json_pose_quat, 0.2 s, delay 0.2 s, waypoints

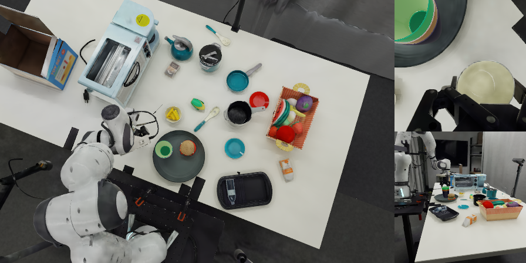R 393 212 67, -14 -13 -98, -71 71 0, 84. Camera 315 -120 1395, 16 6 -98, 34 -94 0
{"arm": {"position": [0.393, 0.212, 0.067], "rotation": [0.091, 0.380, -0.920, 0.035], "gripper": 0.084}}

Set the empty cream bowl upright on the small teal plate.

{"arm": {"position": [0.423, 0.119, 0.179], "rotation": [0.080, 0.380, -0.921, 0.034], "gripper": 0.045}}
